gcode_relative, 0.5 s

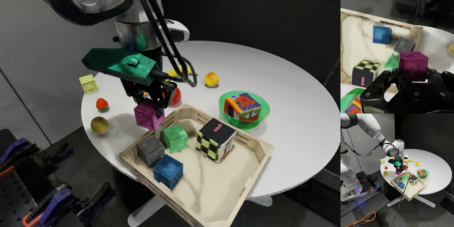R 452 -157 149, -2 -1 -100, -19 98 -1, 48. Camera 210 -436 461, 56 50 -66, 64 -77 -2

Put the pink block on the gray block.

G91 G1 X-16.2 Y-13.5 Z-7.0 A0.2 B0.1 C-13.7 S8.6
